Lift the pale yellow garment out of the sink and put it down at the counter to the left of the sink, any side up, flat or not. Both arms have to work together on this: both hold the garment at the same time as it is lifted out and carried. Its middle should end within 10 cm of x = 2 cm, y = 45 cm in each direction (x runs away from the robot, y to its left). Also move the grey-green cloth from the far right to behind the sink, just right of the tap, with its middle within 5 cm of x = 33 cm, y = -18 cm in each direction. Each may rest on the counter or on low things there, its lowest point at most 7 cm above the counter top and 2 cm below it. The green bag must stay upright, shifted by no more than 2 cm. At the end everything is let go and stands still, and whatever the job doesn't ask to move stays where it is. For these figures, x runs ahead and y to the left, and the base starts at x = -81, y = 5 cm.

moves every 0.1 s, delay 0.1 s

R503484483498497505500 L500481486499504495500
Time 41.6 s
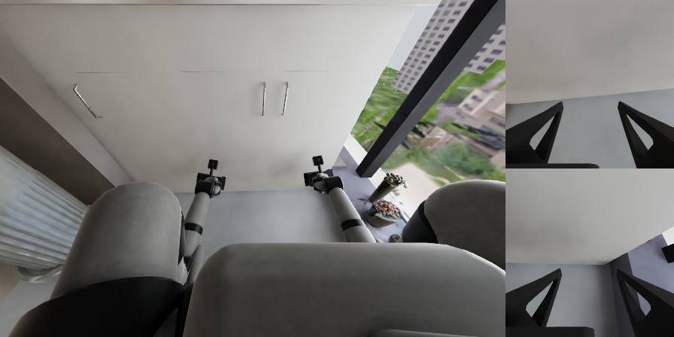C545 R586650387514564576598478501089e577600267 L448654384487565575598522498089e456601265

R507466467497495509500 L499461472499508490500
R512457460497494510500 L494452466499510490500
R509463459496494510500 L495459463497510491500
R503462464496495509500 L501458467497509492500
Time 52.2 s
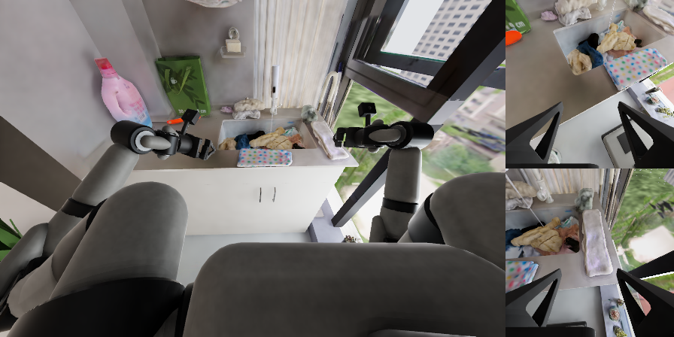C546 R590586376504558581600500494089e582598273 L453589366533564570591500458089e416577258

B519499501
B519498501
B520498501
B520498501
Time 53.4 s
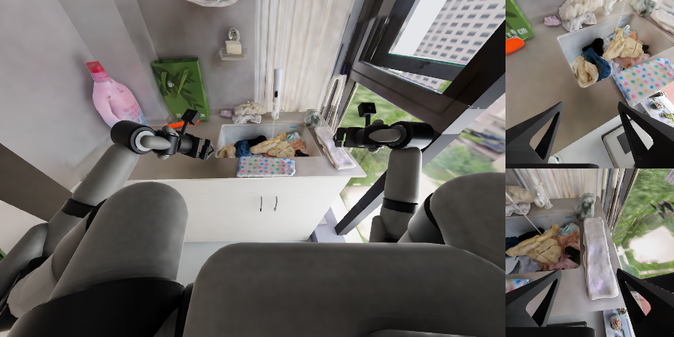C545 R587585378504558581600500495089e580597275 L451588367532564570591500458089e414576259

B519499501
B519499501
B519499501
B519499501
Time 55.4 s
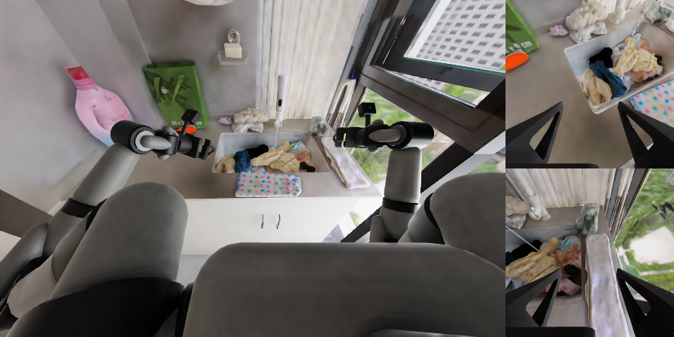C546 R589588377504558581600500494089e581600274 L452591367532564570591500458089e415579259

B519499501
B519499501
B519499501
B519499502
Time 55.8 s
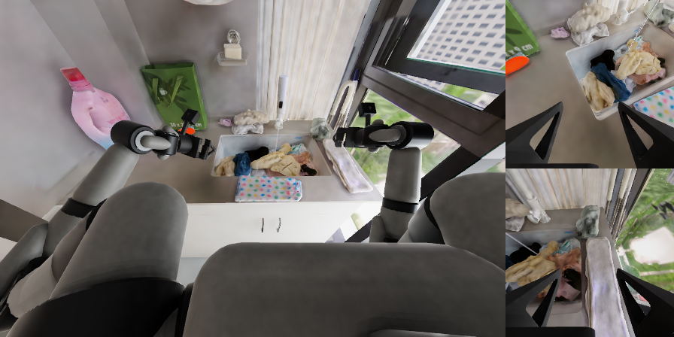C545 R590583380504558581600500495089e583594277 L454586369532564570591500458089e417573261

B519499502
B519499501
B519499501
B519499501
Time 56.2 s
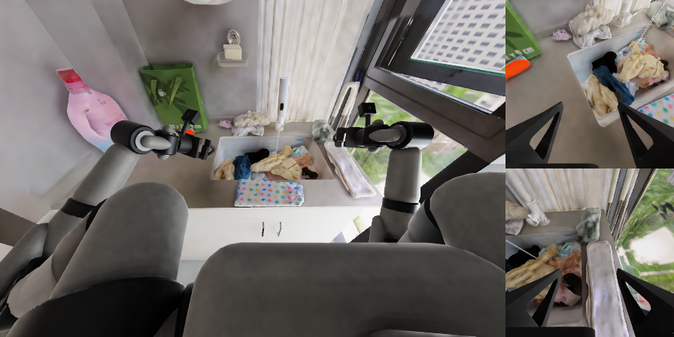C545 R593585375505558581600500493089e584597273 L456588366533564569590500457089e418576259

B519499501
B519499501
B519499501
B519499501
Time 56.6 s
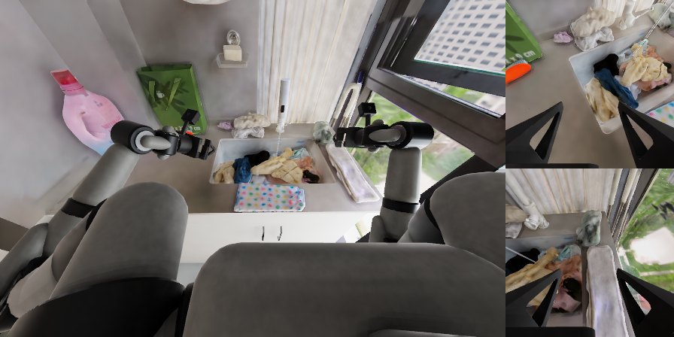C546 R591584374505558581600500493089e582596271 L454587365533564569590500457089e416575258

B519499501
B519500502
B519500502
B519500501
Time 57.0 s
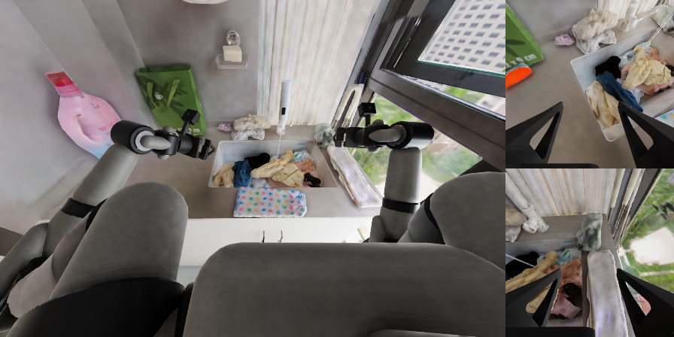C545 R592586377505558581600500494089e584598274 L456589368533564569590500457089e417577260

B519500501
B519500501
B520500501
B520500501
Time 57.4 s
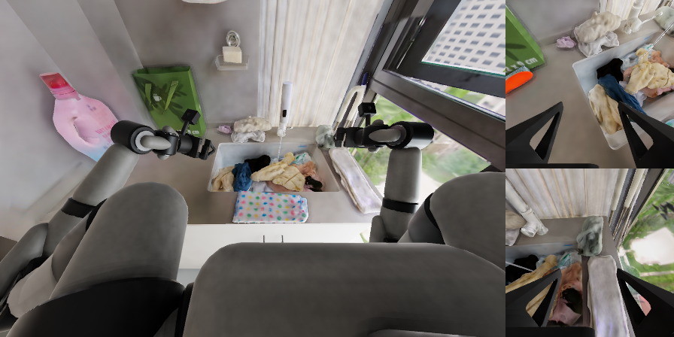C546 R591584377505558581600500494089e583596274 L455587367533564569590500457089e417575260

B520500501
B519500501
B519500501
B519500502
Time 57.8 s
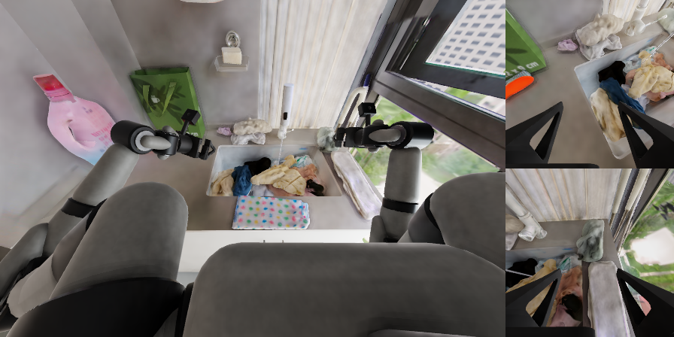C545 R592584376504558581600500494089e584595273 L455587366533564570591500458089e418574258

B519500502
B519500501
B519500501
B514501501
